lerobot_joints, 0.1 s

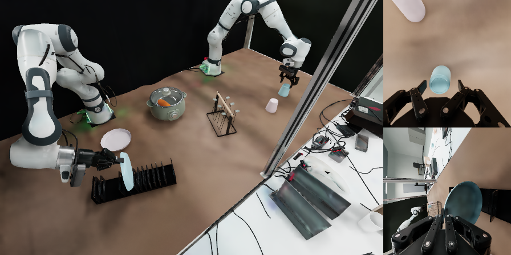R joints -15 20 -10 -113 66 105 -41, 610 -568 227, 28 82 -51, -18 -47 -86, 5. L joints 26 28 -6 -108 4 135 114, 584 771 80, -3 0 -100, -99 10 2, 87. Camera 1164 -592 913, -56 41 -72, 59 80 0
{"right_j1.pos": -14.7, "right_j2.pos": 19.6, "right_j3.pos": -10.1, "right_j4.pos": -112.7, "right_j5.pos": 66.1, "right_j6.pos": 104.6, "right_j7.pos": -40.6, "right_grip.pos": 6, "left_j1.pos": 26.0, "left_j2.pos": 28.2, "left_j3.pos": -5.9, "left_j4.pos": -107.5, "left_j5.pos": 4.1, "left_j6.pos": 135.5, "left_j7.pos": 114.5, "left_grip.pos": 100}

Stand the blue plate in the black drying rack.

{"right_j1.pos": -14.2, "right_j2.pos": 22.5, "right_j3.pos": -9.4, "right_j4.pos": -113.4, "right_j5.pos": 68.2, "right_j6.pos": 108.2, "right_j7.pos": -43.7, "right_grip.pos": 0, "left_j1.pos": 25.8, "left_j2.pos": 31.2, "left_j3.pos": -5.6, "left_j4.pos": -106.7, "left_j5.pos": 4.5, "left_j6.pos": 138.9, "left_j7.pos": 114.0, "left_grip.pos": 100}
